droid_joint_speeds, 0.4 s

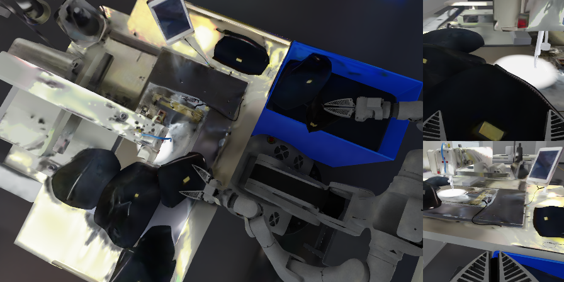R joints -158 -1 66 -157 49 -23 39, 302 -357 172, 90 25 -35, 27 -96 0, 9. L joints 61 28 19 -111 -62 53 46, 731 187 89, 88 0 -47, 0 -100 0, 119. Camera 617 174 1462, 7 -14 -99, -91 -42 0

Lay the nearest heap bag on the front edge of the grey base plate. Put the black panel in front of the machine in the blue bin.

[0.00, 0.13, 0.06, 0.09, -0.07, 0.07, 0.24, 1.00, 0.02, -0.10, -0.05, 0.02, 0.13, 0.05, -0.03, 0.00]
